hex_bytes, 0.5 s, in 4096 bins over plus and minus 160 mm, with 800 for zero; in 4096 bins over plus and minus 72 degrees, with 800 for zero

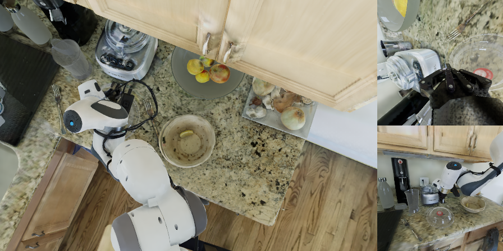R -253 1223 369, 22 84 50, -35 55 -76, 0. Camera 1317, 1 98 20, 100 -1 0

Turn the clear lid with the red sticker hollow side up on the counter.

7737D78AB8107D37BFFF4
